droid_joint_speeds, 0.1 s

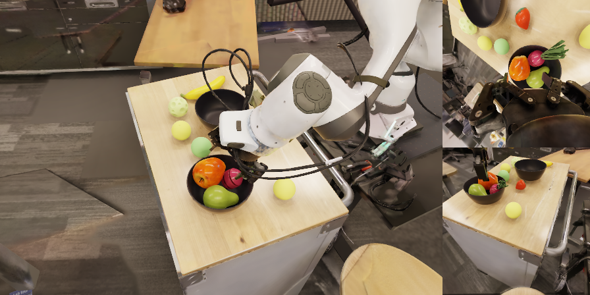R joints 28 19 -10 -104 -31 125 8, 654 122 120, 25 -41 -87, -40 78 -49, 87. Camera 843 557 728, -25 -60 -76, -92 38 0

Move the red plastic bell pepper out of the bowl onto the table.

[0.01, 0.00, -0.02, -0.02, 0.00, 0.03, -0.01, 0.00]
